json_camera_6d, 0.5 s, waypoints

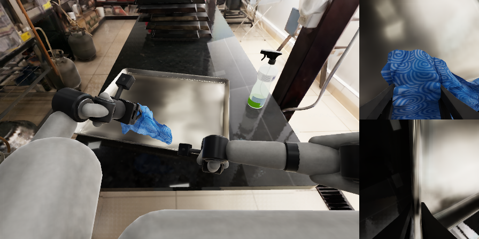R 111 137 675, 8 25 96, 16 -96 24, 11. L -158 -27 617, 32 3 95, 90 30 -31, 50. Base. Camera 609, 0 -70 -71
{"right": {"position": [0.111, 0.137, 0.675], "rotation": [-0.984, -0.130, 0.120, 0.156, -0.959, 0.236], "gripper": 0.011}, "left": {"position": [-0.158, -0.027, 0.617], "rotation": [0.292, -0.954, -0.070, 0.903, 0.299, -0.310], "gripper": 0.050}, "base": [0.000, 0.000, 0.000]}

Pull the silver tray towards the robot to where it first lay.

{"right": {"position": [0.115, 0.147, 0.665], "rotation": [-0.984, -0.129, 0.121, 0.154, -0.960, 0.232], "gripper": 0.000}, "left": {"position": [-0.158, -0.027, 0.617], "rotation": [0.292, -0.953, -0.081, 0.901, 0.303, -0.311], "gripper": 0.010}, "base": [0.000, 0.000, 0.000]}
